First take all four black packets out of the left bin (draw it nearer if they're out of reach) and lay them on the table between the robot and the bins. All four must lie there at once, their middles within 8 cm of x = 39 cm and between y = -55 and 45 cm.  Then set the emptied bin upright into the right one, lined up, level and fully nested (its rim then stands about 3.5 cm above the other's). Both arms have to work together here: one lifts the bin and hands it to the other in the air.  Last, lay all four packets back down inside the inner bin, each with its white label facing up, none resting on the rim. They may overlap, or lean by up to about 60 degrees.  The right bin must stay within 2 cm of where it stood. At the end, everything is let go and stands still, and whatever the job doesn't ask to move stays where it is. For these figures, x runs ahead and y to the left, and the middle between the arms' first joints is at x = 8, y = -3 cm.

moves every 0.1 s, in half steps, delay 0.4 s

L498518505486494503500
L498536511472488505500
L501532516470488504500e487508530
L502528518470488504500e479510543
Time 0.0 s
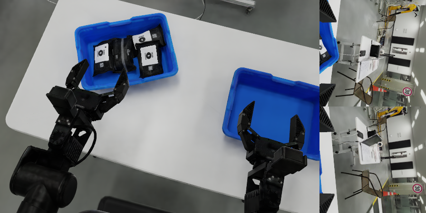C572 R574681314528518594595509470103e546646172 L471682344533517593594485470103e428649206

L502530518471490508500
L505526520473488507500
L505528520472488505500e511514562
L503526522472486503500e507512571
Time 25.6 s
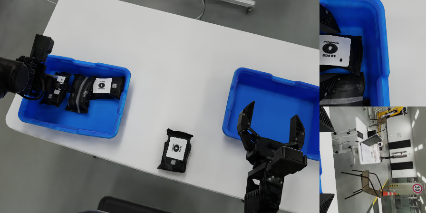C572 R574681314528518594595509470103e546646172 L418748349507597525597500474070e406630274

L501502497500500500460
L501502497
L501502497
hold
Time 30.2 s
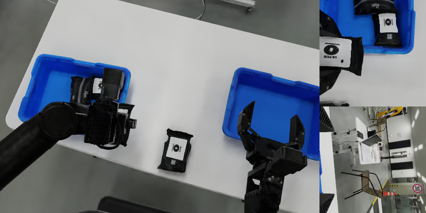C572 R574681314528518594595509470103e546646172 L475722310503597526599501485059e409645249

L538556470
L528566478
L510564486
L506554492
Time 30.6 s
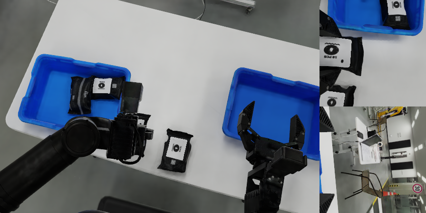C572 R574681314528518594595509470103e546646172 L487726304503596527599501487059e416648245

L502544495
L505526496
L505520496
L506522498
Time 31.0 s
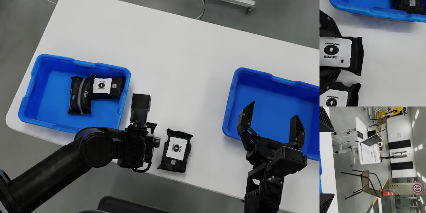C572 R574681314528518594595509470103e546646172 L490738301503597526599500488059e422650244

L503522497
L503518497
L505516496
L505516496
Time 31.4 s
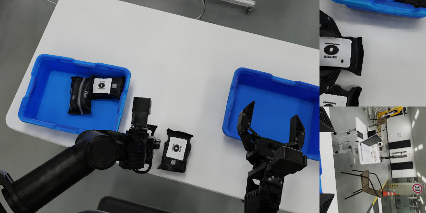C572 R574681314528518594595509470103e546646172 L490743300503597525599500488058e423650244

L505516496
L506514498e502498512
L505508496500500500522e498498511
L500504500500502500522
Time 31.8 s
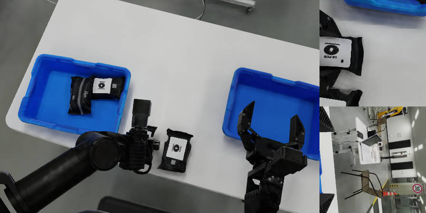C572 R574681314528518594595509470103e546646172 L490747300503597525599500488058e424651245

L497502499500502500519
L497502499500500500508
L501502496
L501502496
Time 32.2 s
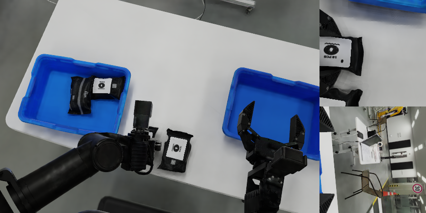C572 R574681314528518594595509470103e546646172 L491749300503597526599500488066e425650246

L501502496
hold
L500454494
L501406489
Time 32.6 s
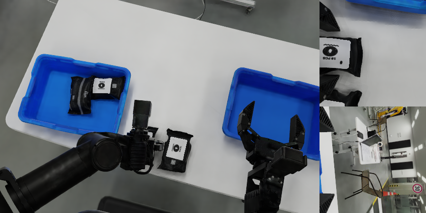C572 R574681314528518594595509470103e546646172 L491749300503597526599500488079e424650246

L489386499
L474392505
L454424520503502501500
L446452527
L433476533501502502505
L432486536501502502505
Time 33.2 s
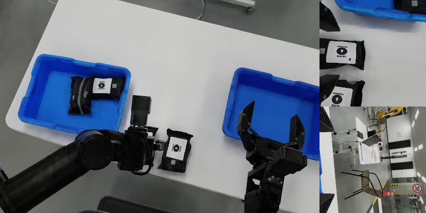C572 R574681314528518594595509470103e546646172 L490732298503597525599500488079e418649245

L429494539
L433494540
L431498540
L429500541501502502500
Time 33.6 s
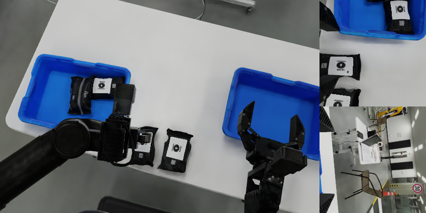C572 R574681314528518594595509470103e546646172 L480723303504597525599499486081e409645246

L429500541
L428500542e471476508
L429502539501500502500e473478507
L430504537501502502500
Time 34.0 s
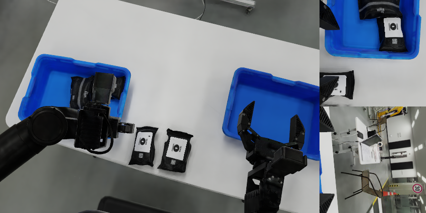C572 R574681314528518594595509470103e546646172 L468723309505597525599499485083e401641249

L428506537
L428504542
L455500528
L460500524
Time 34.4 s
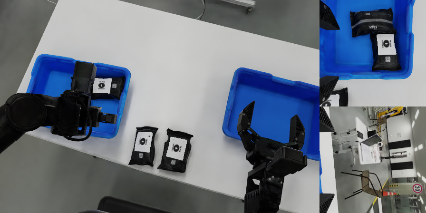C572 R574681314528518594595509470103e546646172 L456723316505597525599499483083e396636251

L462502524
L452502527501502502500
L472500518
L475500515
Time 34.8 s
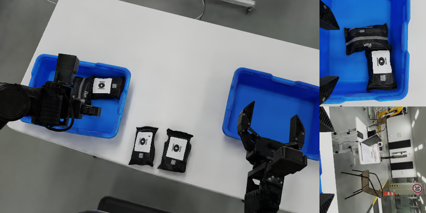C572 R574681314528518594595509470103e546646172 L445724322505597525598500483083e391632253

L479500513
L475500515
L481500513
L482500510
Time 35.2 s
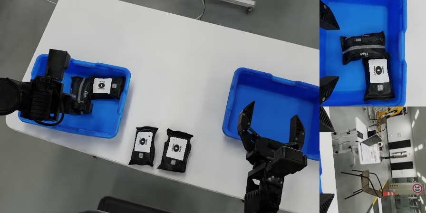C572 R574681314528518594595509470103e546646172 L439725325505597525598500482083e390629255

L482500508
L482500508
L484502510
L490500508
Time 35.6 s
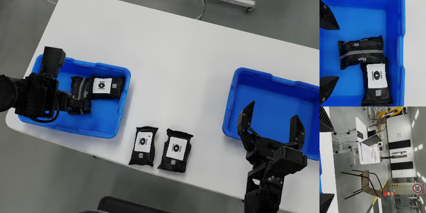C572 R574681314528518594595509470103e546646172 L436725327505597525598500482083e389628255

L495498504
L496498501
hold
hold
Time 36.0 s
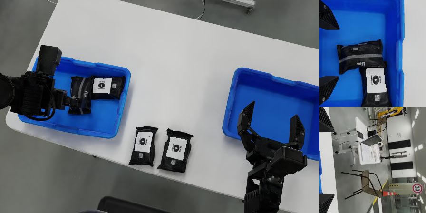C572 R574681314528518594595509470103e546646172 L433726328505597525598500482083e389627256

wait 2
L514516504500484500500
L529532505500468500500
L535554505499476498500
L524566509499488496500
L510562516
L508550516
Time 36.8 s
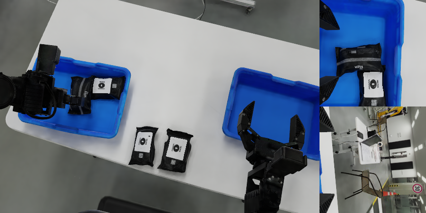C572 R574681314528518594595509470103e546646172 L433727329501597526599501489083e390629256

L507540514
L505522509
L504518507
L503520508
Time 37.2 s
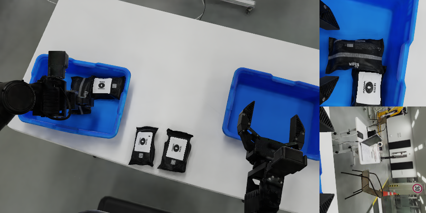C572 R574681314528518594595509470103e546646172 L436739331501597525600500497083e398635257

L504520507
L504516507
L504514507
L504516505
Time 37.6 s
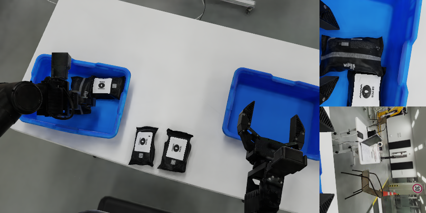C572 R574681314528518594595509470103e546646172 L436745333501597525600500498083e402637259

L506516504
L504512505
L506506504
L503502503
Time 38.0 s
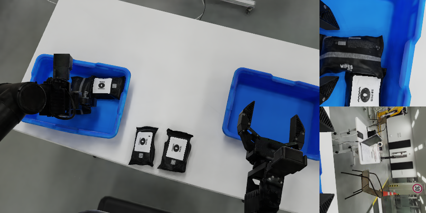C572 R574681314528518594595509470103e546646172 L436748334501597525600500498083e404638260

L503502501502500499460
L503502501503500501460
L502502499501502502460
L501502497500502500460
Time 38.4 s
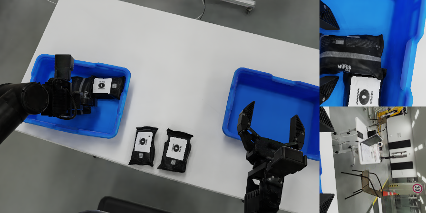C572 R574681314528518594595509470103e546646172 L437750334501597525600500498083e406638261

L501502497500500500460
L501502497500500500460
L501502497
hold
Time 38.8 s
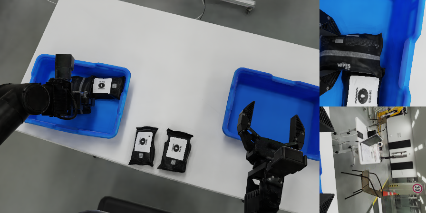C572 R574681314528518594595509470103e546646172 L437750335500597526600500497060e406638261

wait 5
L501454496
L501408491
L499380504503500497490
L497378503502500495490
L526396491500502481490
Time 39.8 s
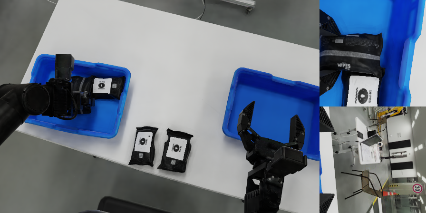C572 R574681314528518594595509470103e546646172 L437749334500597525600500497060e405638261

L554412486498504469490
L533450491500502481490
L502480506
L492494507
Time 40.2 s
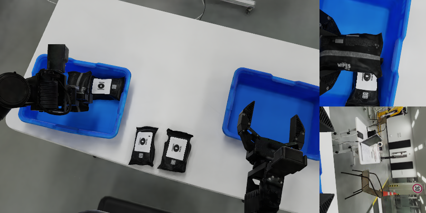C572 R574681314528518594595509470103e546646172 L441728331506597524600495497060e396634256

L493492511
L494490513
L493490515
L495492510
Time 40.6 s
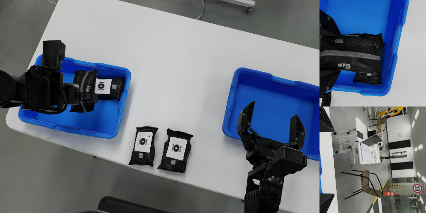C572 R574681314528518594595509470103e546646172 L447720327517596522599484495060e392631254

L498496507
hold
hold
hold
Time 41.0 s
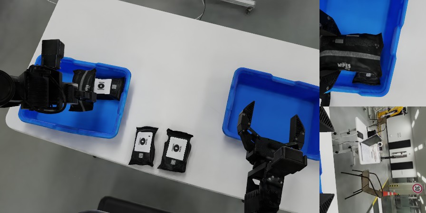C572 R574681314528518594595509470103e546646172 L446720328517596523599484496060e392631254

hold
R488506496496492514487 L526492489497502486490
R474510492493484528487 L552484480495504472490
R474508486492482532489e559486476 L561482473494504470490
R474508486492480532495e574484477 L560482471494504470490
